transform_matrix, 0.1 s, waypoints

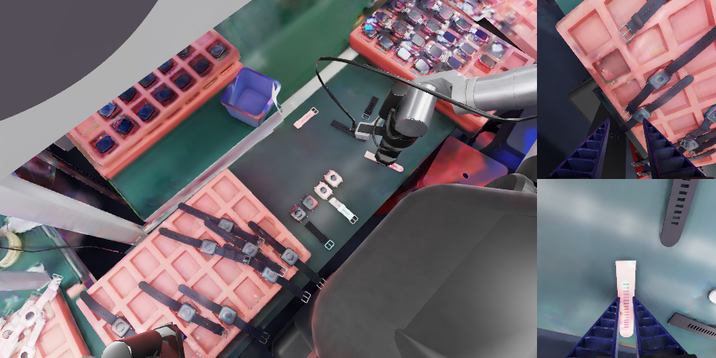R 192 -467 12, 0 0 -100, 33 -94 0, 18. L 207 249 167, 0 0 -100, 87 -49 -1, 44. Camera 176 39 862, 24 -23 -94, -70 -71 0
right matrix: 0.944 0.331 -0.002 0.192 0.331 -0.944 0.002 -0.467 -0.001 -0.002 -1.000 0.012; gripper: 0.018
left matrix: 0.485 0.874 -0.005 0.207 0.874 -0.485 0.004 0.249 0.001 -0.006 -1.000 0.167; gripper: 0.044

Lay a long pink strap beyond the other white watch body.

right matrix: 0.944 0.331 -0.002 0.192 0.331 -0.944 0.002 -0.466 -0.001 -0.002 -1.000 0.042; gripper: 0.000
left matrix: 0.485 0.875 -0.004 0.207 0.875 -0.485 0.003 0.249 0.000 -0.005 -1.000 0.166
